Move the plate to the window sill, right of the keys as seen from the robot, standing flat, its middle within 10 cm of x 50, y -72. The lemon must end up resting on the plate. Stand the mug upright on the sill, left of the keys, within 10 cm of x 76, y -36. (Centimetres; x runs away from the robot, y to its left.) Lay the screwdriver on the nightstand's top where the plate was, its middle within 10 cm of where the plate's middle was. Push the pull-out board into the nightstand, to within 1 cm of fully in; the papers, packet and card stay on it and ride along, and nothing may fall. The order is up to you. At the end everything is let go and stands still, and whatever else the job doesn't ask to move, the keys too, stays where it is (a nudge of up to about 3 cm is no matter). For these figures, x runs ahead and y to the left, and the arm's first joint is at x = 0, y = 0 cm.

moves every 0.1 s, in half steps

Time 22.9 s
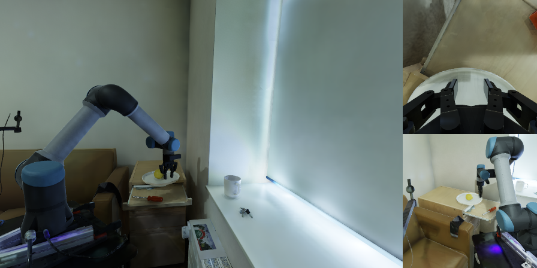C508 R444621568500600500430500429042

R493502426500470498500
R488502407500460500500
R482502394500454500500
R478504385500452500500
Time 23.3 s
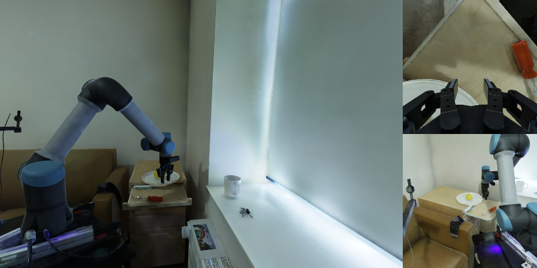C508 R442622551500600500449500414042

R470504382502450500500
R465504385500452500500
R464504397500456500500
R465504412500464500500
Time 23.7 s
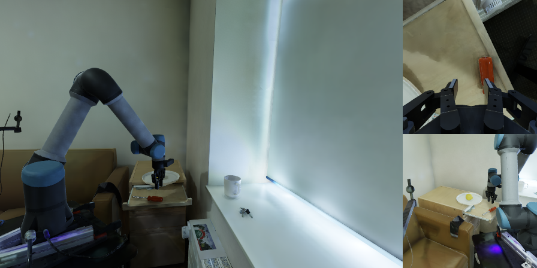C508 R436623533500600500474500403042

R470504433502472500500
R481502456502482500500
R491502482500490500500
R499500496
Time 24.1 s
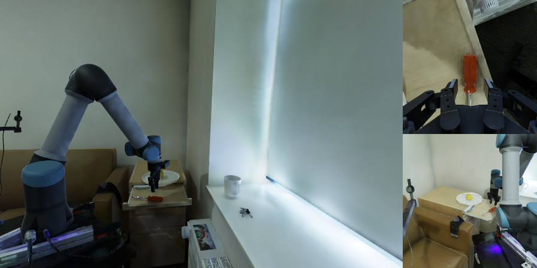C508 R432623523500600500487500401042

hold
hold
hold
R498514500
R498526500
